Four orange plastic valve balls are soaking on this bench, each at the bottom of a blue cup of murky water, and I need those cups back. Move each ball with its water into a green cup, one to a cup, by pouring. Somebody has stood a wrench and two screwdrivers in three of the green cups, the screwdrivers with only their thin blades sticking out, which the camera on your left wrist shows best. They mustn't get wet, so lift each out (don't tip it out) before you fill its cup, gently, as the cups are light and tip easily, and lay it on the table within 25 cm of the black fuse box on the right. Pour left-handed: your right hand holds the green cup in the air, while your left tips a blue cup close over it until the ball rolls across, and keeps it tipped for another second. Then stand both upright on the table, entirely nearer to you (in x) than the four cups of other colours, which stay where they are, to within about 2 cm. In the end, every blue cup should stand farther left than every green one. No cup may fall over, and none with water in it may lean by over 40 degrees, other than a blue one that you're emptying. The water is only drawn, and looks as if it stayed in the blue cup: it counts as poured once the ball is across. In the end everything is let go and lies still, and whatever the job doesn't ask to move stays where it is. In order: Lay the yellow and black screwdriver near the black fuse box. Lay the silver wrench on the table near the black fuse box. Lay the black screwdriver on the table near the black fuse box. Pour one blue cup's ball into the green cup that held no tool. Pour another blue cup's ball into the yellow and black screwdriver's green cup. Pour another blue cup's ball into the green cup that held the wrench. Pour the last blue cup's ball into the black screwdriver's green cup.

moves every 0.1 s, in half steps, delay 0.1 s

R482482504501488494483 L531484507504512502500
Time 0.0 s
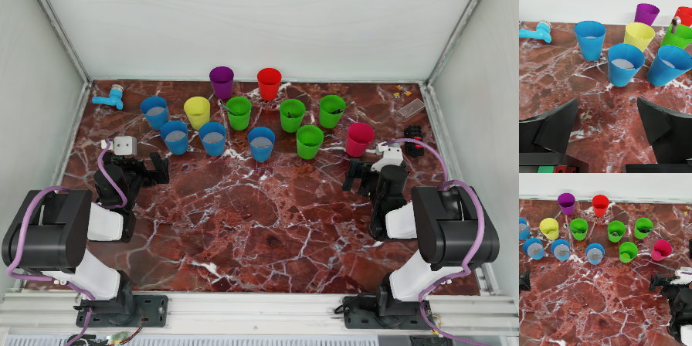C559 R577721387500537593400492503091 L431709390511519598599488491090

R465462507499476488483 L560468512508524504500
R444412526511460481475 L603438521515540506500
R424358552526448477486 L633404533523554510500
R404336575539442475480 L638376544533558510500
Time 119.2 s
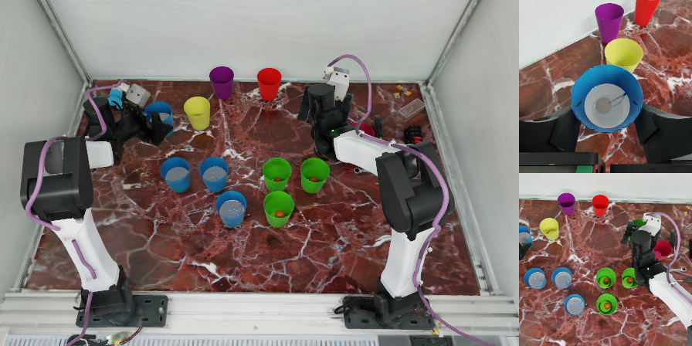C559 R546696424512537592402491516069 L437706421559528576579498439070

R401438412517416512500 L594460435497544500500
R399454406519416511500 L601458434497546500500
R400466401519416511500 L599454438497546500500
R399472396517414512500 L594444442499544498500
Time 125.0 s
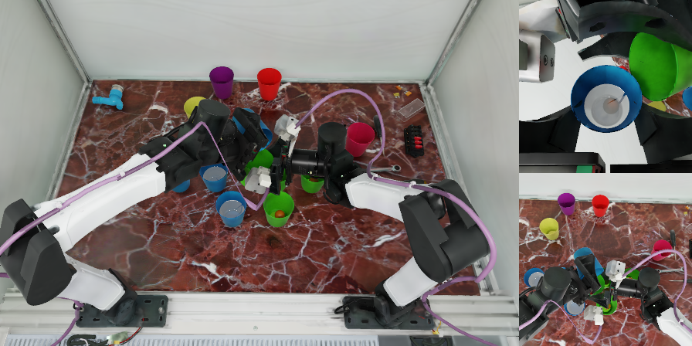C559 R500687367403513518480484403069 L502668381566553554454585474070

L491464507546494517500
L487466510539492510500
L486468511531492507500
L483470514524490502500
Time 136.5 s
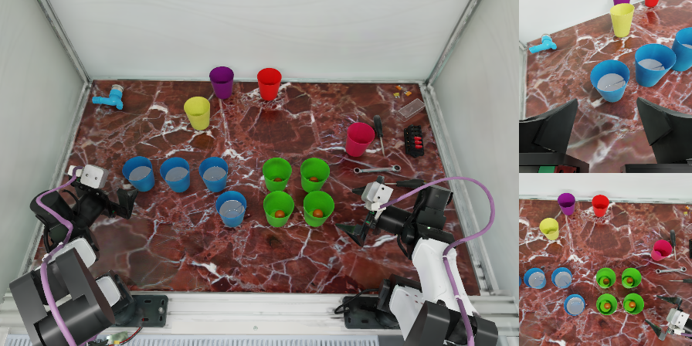C559 R555704351418527551454523414090 L417705369535520592592510463090

done
